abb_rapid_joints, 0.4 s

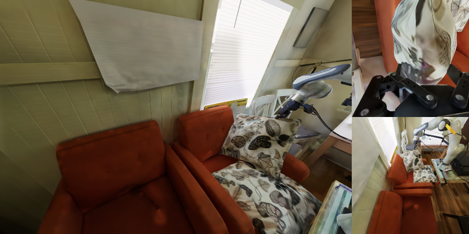R joints -59 40 12 -86 17 109 -52, 484 -424 96, 13 47 -87, 5 88 48, 88. Camera 256 663 548, 73 -45 -52, -50 -86 3
MoveAbsJ [-59.1,40.2,11.8,-85.7,17.1,108.6,-51.8], vmax, fine, tool0;
g_MoveTo 87.5;

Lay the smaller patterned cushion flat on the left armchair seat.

MoveAbsJ [-58.9,38.9,11.6,-87.4,16.7,109.0,-53.1], vmax, fine, tool0;
g_MoveTo 87.7;
